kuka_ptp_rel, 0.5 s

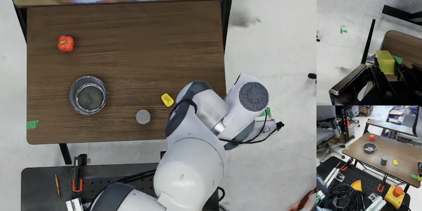R joints -16 33 -16 -120 18 151 -64, 490 -308 45, 0 0 -100, -33 94 0, 30. Camera 341 -95 1308, 14 0 -99, 0 -100 0

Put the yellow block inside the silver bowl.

PTP_REL {A1 5.95, A2 -11.74, A3 -2.20, A4 -4.48, A5 -6.33, A6 -6.22, A7 8.65}
GRIP(0.0)
